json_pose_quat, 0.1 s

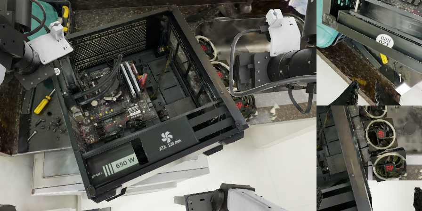R 271 -273 317, 48 -1 -88, -1 -100 0, 94. L 371 221 248, 38 18 -91, -75 -51 -42, 20. Camera 54 -1 725, 37 -11 -92, -14 -99 7
{"right": {"position": [0.271, -0.273, 0.317], "rotation": [0.003, 0.969, -0.004, 0.246], "gripper": 0.094}, "left": {"position": [0.371, 0.221, 0.248], "rotation": [0.175, -0.858, 0.465, -0.129], "gripper": 0.020}}

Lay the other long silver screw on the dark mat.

{"left": {"position": [0.391, 0.205, 0.260], "rotation": [0.248, -0.845, 0.459, -0.115], "gripper": 0.021}}
